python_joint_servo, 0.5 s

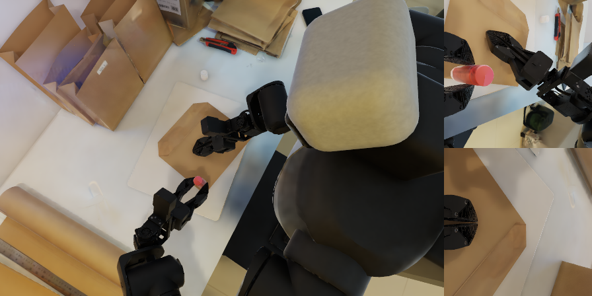R joints 4 -19 38 -119 -11 53 -2, 355 27 24, 53 46 -71, 65 -76 -1, 0. L joints 12 55 -19 -113 18 10 -58, 264 116 101, -5 -84 -54, -99 -2 12, 27. Camera 137 197 949, 15 -24 -96, -84 -54 0
right.servo_j([0.076, -0.332, 0.660, -2.070, -0.199, 0.933, -0.035])
right.gripper.move(0.000)
left.servo_j([0.209, 0.959, -0.329, -1.979, 0.310, 0.171, -1.007])
left.gripper.move(0.027)

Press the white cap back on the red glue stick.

right.servo_j([0.047, -0.570, 0.451, -2.097, -0.308, 0.827, 0.217])
right.gripper.move(0.014)
left.servo_j([0.252, 0.677, -0.209, -1.748, 0.707, 0.098, -1.123])
left.gripper.move(0.000)
